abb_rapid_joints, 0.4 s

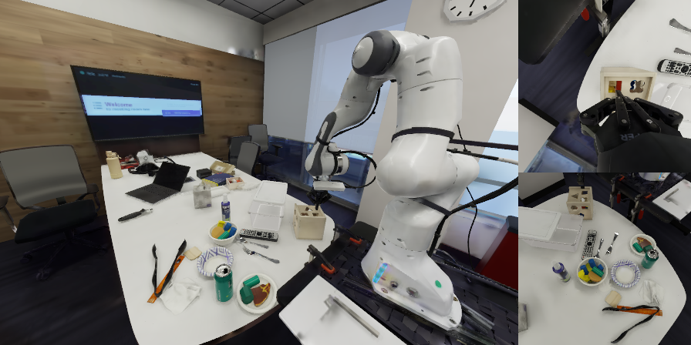R joints -23 16 -5 -152 5 169 9, 369 -199 172, 1 0 -100, 68 73 0, 0. Camera -32 574 650, 70 -63 -34, -66 -75 2
MoveAbsJ [-23.0,16.4,-4.7,-151.7,5.2,168.7,9.3], vmax, fine, tool0;
g_MoveTo 0.0;

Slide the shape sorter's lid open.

MoveAbsJ [-25.3,26.7,-2.1,-148.3,6.6,175.3,7.8], vmax, fine, tool0;
g_MoveTo 0.1;
